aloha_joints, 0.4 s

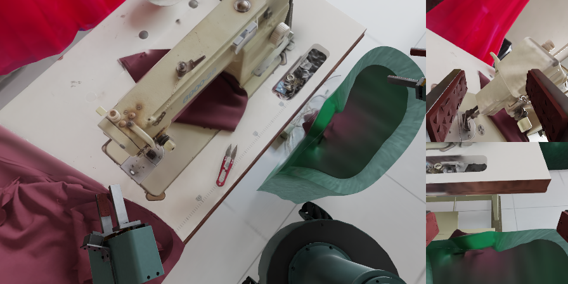R joints 68 -85 70 132 -20 -61 -157, 318 -415 83, 78 0 -63, -2 -100 -3, 86. L joints -86 -89 116 -109 -20 16 -25, 579 207 163, 85 -52 0, -36 -60 71, 41. Camera 412 127 687, 18 -20 -96, -75 -66 0
[-1.507, -1.561, 2.028, -1.894, -0.344, 0.277, -0.445, 0.48, 1.188, -1.485, 1.221, 2.297, -0.355, -1.061, -2.745, 1.00]

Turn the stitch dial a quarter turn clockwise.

[-1.869, -1.616, 1.945, -1.548, -0.611, 0.589, -0.827, 0.49, 1.194, -1.489, 1.214, 2.299, -0.361, -1.070, -2.744, 1.00]
